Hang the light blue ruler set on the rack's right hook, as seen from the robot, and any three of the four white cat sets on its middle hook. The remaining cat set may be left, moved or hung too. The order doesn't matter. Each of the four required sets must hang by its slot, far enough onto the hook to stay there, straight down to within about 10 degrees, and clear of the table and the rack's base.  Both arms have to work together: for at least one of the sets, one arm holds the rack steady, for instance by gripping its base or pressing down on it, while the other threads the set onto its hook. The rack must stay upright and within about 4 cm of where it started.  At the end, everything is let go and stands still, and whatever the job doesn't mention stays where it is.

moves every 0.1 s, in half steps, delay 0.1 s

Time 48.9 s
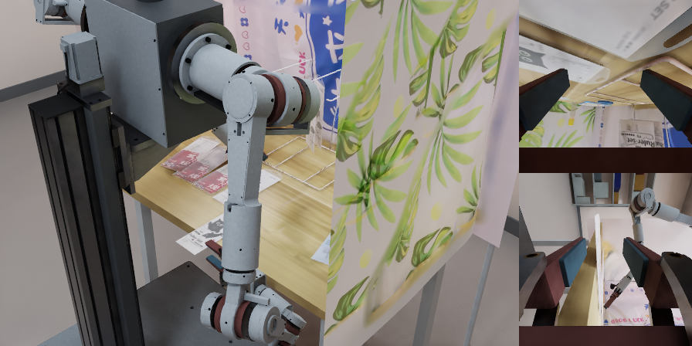C533 R470774574434500575500400500043e487715461 L507775672571566474526509596079e379731644

R476506527
R482502519
R489500512
R496500504
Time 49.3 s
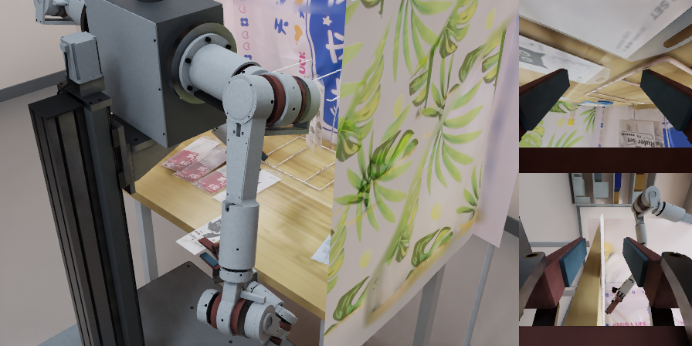C533 R466775579434500575500400500043e485717464 L507775672571566474526509596079e379731644

hold
hold
hold
R500500500500500500460
R500500500500500500460
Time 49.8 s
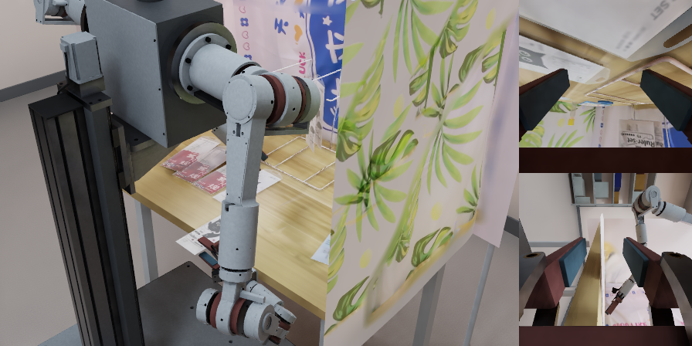C533 R465775579434500575500400500037e485717464 L507775672571566474526509596079e379731644

R500500500500500500469
R500500500500500500488
hold
hold
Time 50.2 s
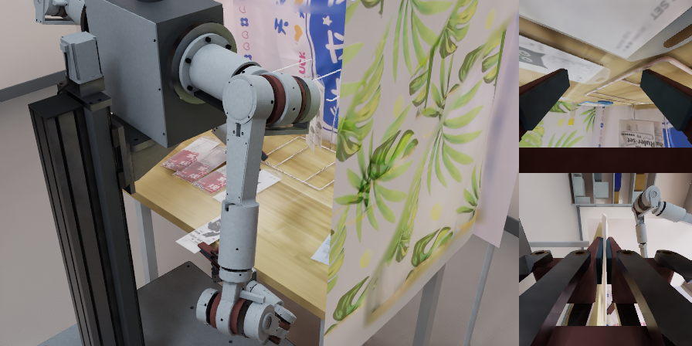C533 R465775579434500575500400500003e485717464 L507775672571566474526509596079e379731644

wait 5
R500484500
R500468500
R508448510504500493497
R518436519508502485497
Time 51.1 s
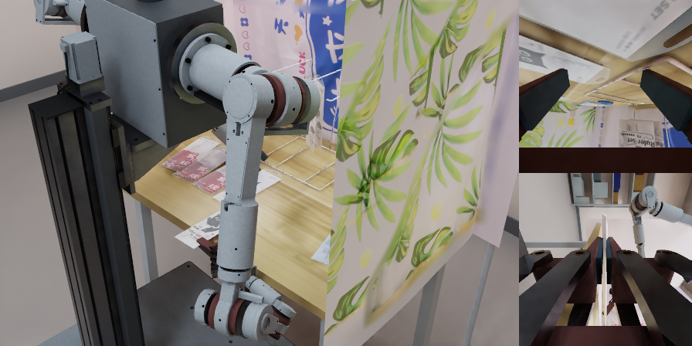C533 R465770580434500575499400499003e484716463 L507775672571566474526509596079e379731644

R540436545517506469497
R558442567525510455497
R567442578529512448497e487510523
R566446576527510449497e486514533
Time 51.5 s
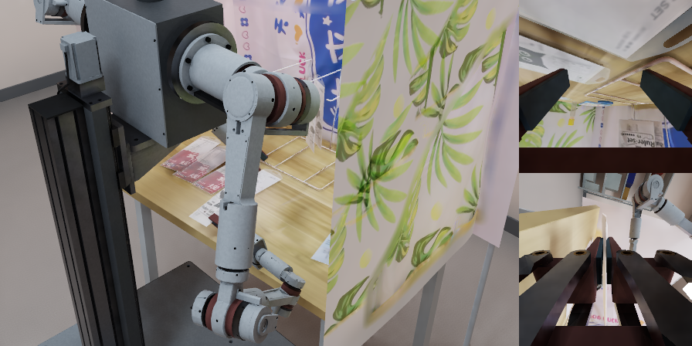C533 R475758591439506579473405486003e483714461 L507775672571566474526509596079e379731644

R570450583527510449497
R572456584527512449497
R572466587529512451497
R572474587527510452497
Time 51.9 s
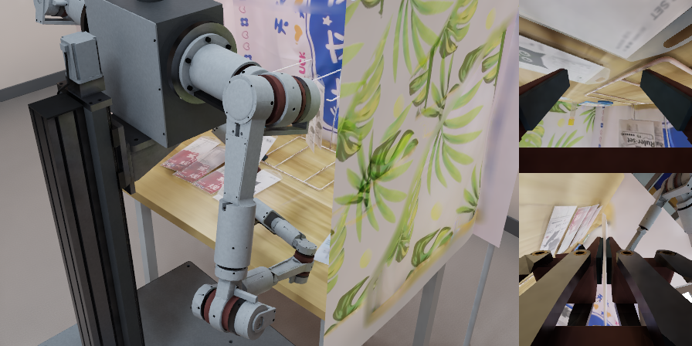C533 R489749608449511585437427472003e483719470 L507775672571566474526509596079e379731644

R572484587526510453497
R575492590525510455497e510530584
R575496593525508455497e510528593
R578496595525510455497
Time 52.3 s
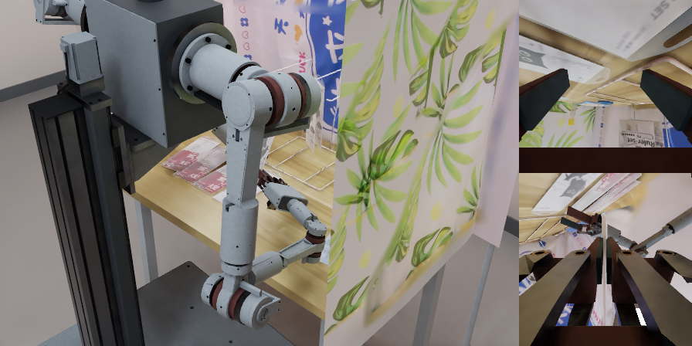C533 R505747627459510591414461466003e487725485 L507775672571566474526509596079e379731644

R578498593524510459497
R575500590524508459497
R563502576516506474497
R555500564508504488497
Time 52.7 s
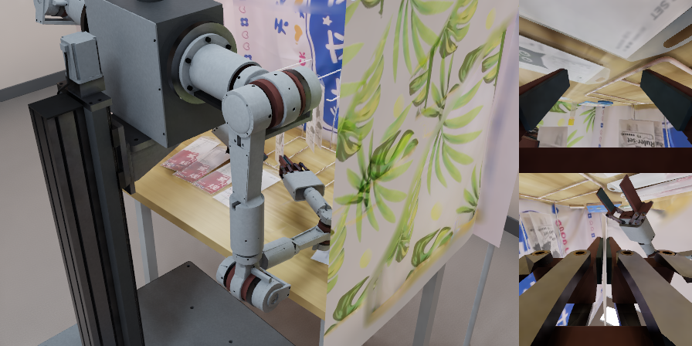C533 R521748646468506594405495468003e493729502 L507775672571566474526509596079e379731644

R543500550503502494497
R533498538e522502547
R522500523e512500535
R513498515
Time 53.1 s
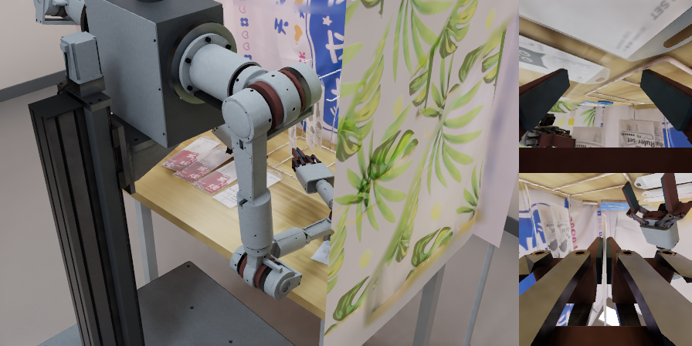C533 R530748655469505595405500469003e499731512 L507775672571566474526509596079e379731644

R507500507
hold
hold
hold
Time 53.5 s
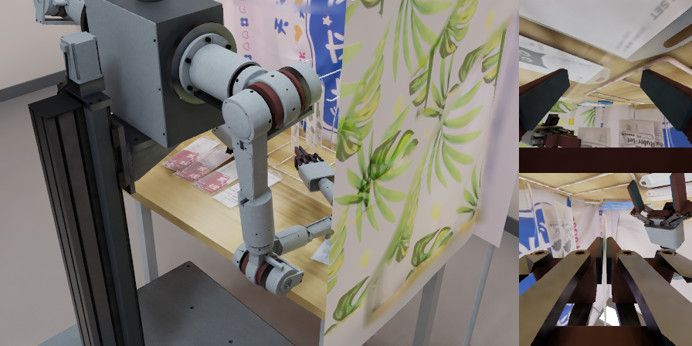C533 R531748657470505595405500470003e500731515 L507775672571566474526509596079e379731644

R503500503
R505500507
R508500510
R510500509
R509502508
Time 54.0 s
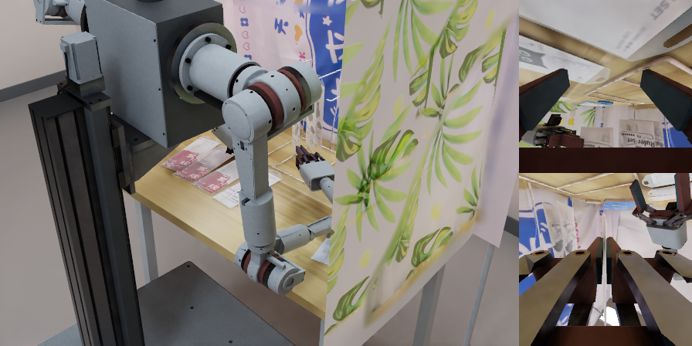C533 R532748658469505595405500469003e501731516 L507775672571566474526509596079e379731644

R509504508
R508506510
R509506511
R510506509
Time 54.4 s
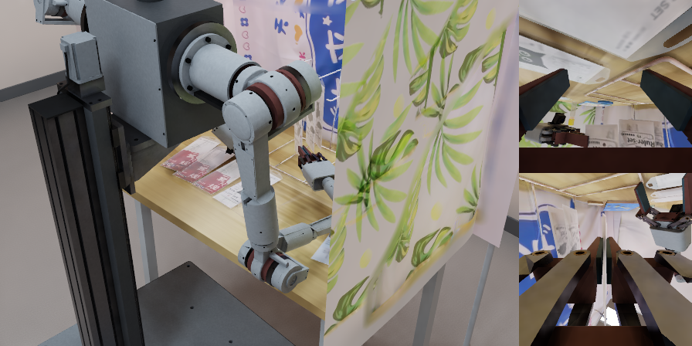C533 R534749660469506595405500469003e503731518 L507775672571566474526509596079e379731644

R510506509
R510506512
R512506514
R516504518
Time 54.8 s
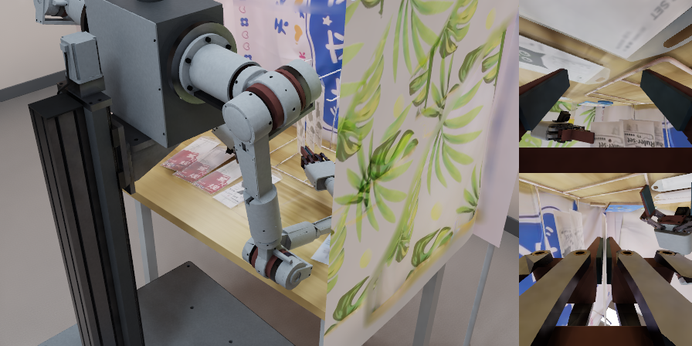C533 R536751662469506595405500469003e505731520 L507775672571566474526509596079e379731644

R521504522
R516502518
R509500511
R504500504
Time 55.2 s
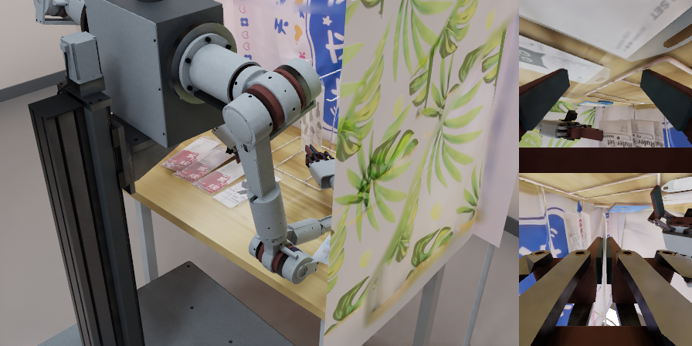C533 R539752666469506595405500469003e508730524 L507775672571566474526509596079e379731644

hold
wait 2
R500500500501500499519
R499500501500500500519
R500500500500500500515
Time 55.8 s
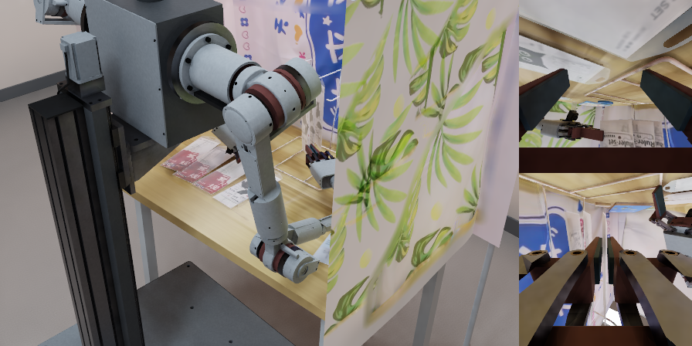C533 R540752666469505595405500469012e509730524 L507775672571566474526509596079e379731644

hold
hold
hold
hold
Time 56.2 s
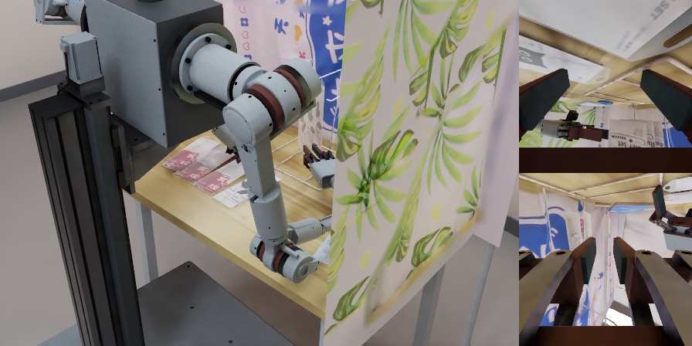C533 R540752666469505595405500469020e509730524 L507775672571566474526509596079e379731644

R504500487
R509498476
R512498460
R516500450
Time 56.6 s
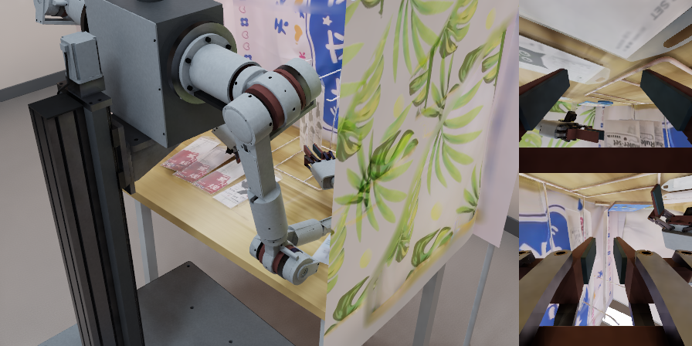C533 R541751663469505595405501469020e509731523 L507775672571566474526509596079e379731644

R514502461
R507502477
R502500489
R501500496
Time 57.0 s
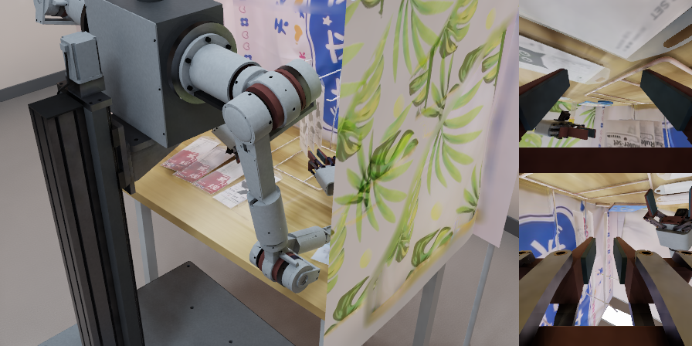C533 R543751656469505595405501469020e509731518 L507775672571566474526509596079e379731644

hold
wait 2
R499498499e501500501
R490492499500496497500e496500504
R477484498498492493500e488498508
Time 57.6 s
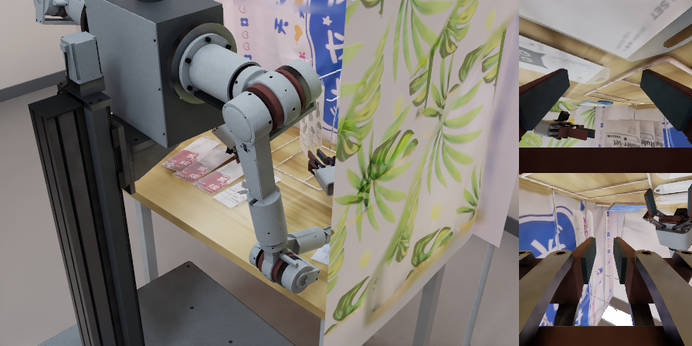C533 R542750656469505595405501469020e508731517 L507775672571566474526509596079e379731644

R470476494498490490500e478498510
R466474490497490486500e471498511
R467476486494490483500e465496512
R471482479491492481500e462494514
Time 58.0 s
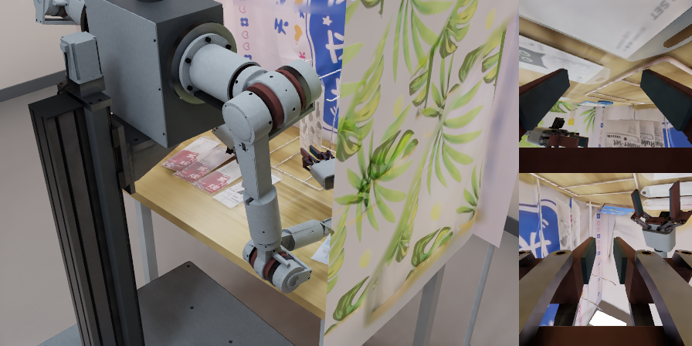C533 R536746654462511592408509461020e504731519 L507775672571566474526509596079e379731644

R479490470485494478500e457494515
R487502461479496481500e454492518
R499512453475500483500e454490521
R510522439469504483500e453488519
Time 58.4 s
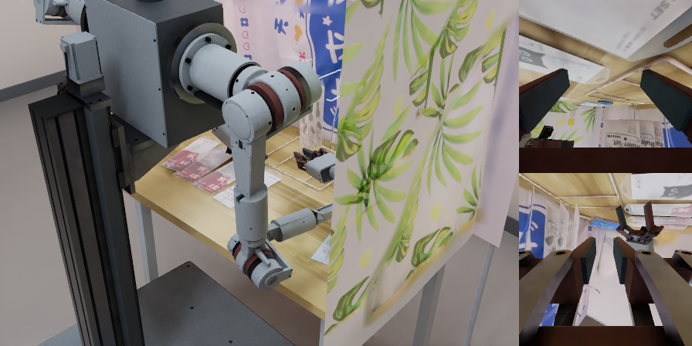C533 R532746646461529587412516455020e495729523 L507775672571566474526509596079e379731644

R521528427467508486500e454486518
R527534414461512489500e453486519
R531538404460518493500e454484518
R532538394460520496500e455484516
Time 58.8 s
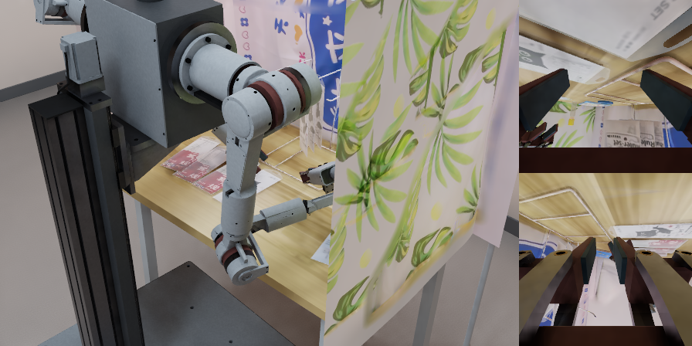C533 R537753629470556577411513457021e486726527 L507775672571566474526509596079e379731644

R526536386459522501500e458484516
R520530389462524500500e462484514
R512524392465524503500e465484512
R505518402471522506500e472486510
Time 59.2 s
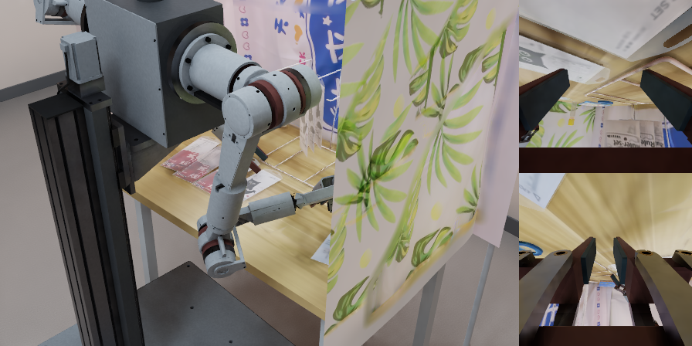C533 R542761605482577561405502470021e478723530 L507775672571566474526509596079e379731644

R503512419476518505500e479490508
R500508441482514505500e486492506
R498504466490508502500e490494505
R498502487e494498500
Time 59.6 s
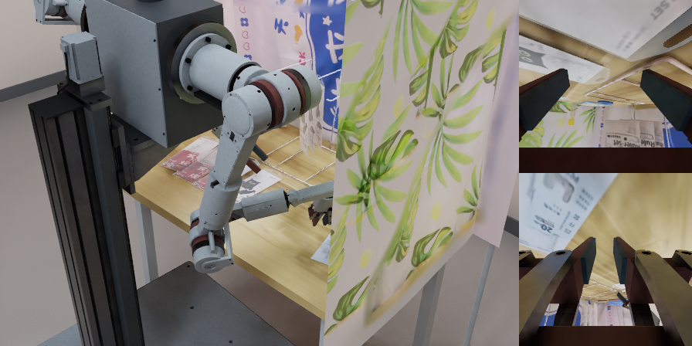C533 R542764590486586549402494482021e474721531 L507775672571566474526509596079e379731644

R500500497
hold
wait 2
R520508508500512500500
R539514517501522501500
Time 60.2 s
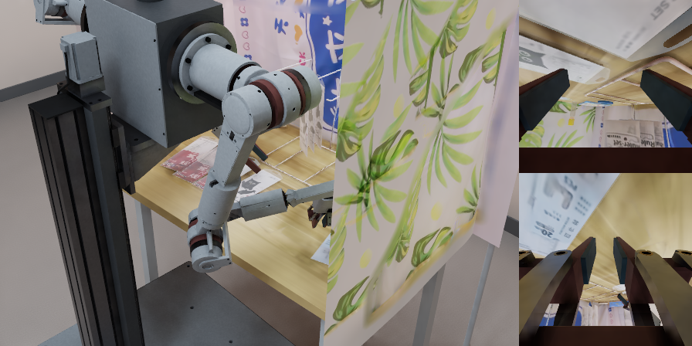C533 R543764589487586549401494484021e473721531 L507775672571566474526509596079e379731644

R555520523503530500500e511508488
R568524527503538500500e513510480
R565528524503536500500
R563526525503534500500
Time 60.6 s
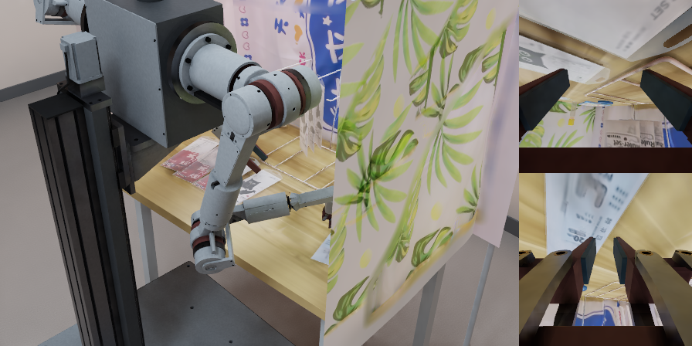C533 R556769594499585552401494509021e475722531 L507775672571566474526509596079e379731644

R538520518501522501500e513510482
R517514511501510501500e516518455
R507514498
R501512499
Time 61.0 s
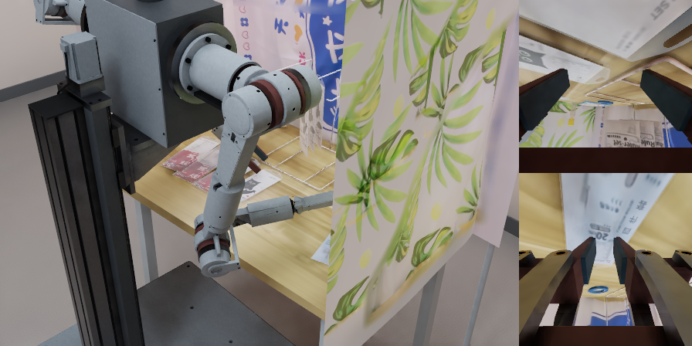C533 R563773597506585553403493523021e477723529 L507775672571566474526509596079e379731644

R500508500e513514453
R500506500e523518439
R501506496
R501502496
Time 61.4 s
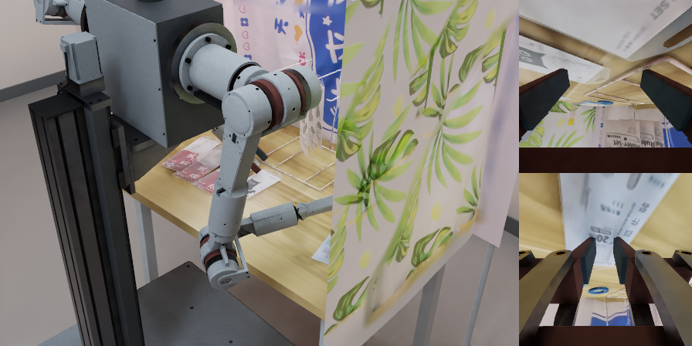C533 R563773598507584553403493523021e480725522 L507775672571566474526509596079e379731644

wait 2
R500504500
R500504500
R489502498500502500500e504506457
R479502497e497504443
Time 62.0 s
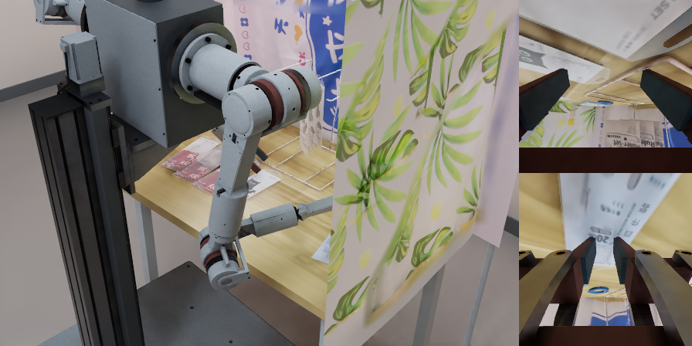C533 R563774598507584554403493524021e479725520 L507775672571566474526509596079e379731644

R460504488499504499500
R446504488500510500500
R437504489499512501500e445478447
R434504489497510503500e457480437
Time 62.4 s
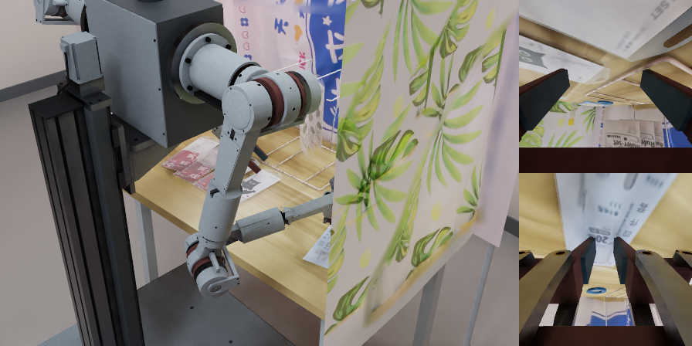C533 R556774596512584553404495529021e472723512 L507775672571566474526509596079e379731644

R437504489499506501500
R439504487499510501500
R437504489499510501500e454470447
R436502490500510503500e466472436
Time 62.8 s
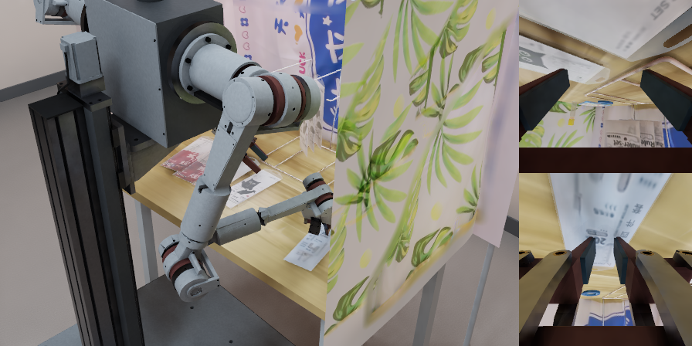C533 R544774595515584552407495536021e460717503 L507775672571566474526509596079e379731644

R437502489500508500500
R437502489499508501500
R434504489499510504500e454458464
R436504490500510503500e458456459
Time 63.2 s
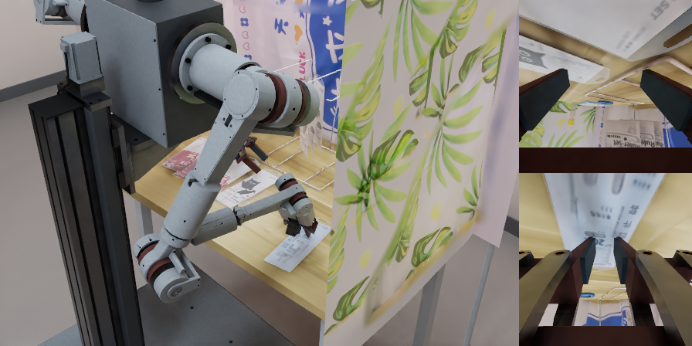C533 R532774593519584551410495543021e450709494 L507775672571566474526509596079e379731644

R437504486500508500500
R437502489500510503500
R436504487499510504500
R437502489499510501500
